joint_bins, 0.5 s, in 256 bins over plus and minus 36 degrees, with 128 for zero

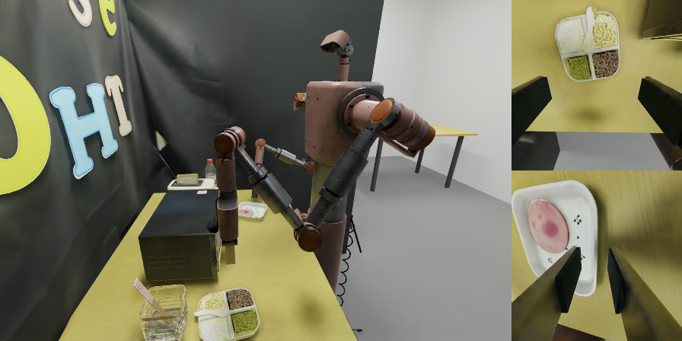R joints 95 -92 -80 -111 22 107 21, 315 -241 57, 16 38 -91, -35 -84 -41, 23. L joints -120 -86 102 -112 -15 141 -20, 447 419 222, -1 2 -100, 0 -100 -2, 78. Camera 438 981 652, -10 -93 -34, -99 11 0

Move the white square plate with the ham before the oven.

125 135 114 141 132 108 137 67 128 128 128 128 128 128 128 255
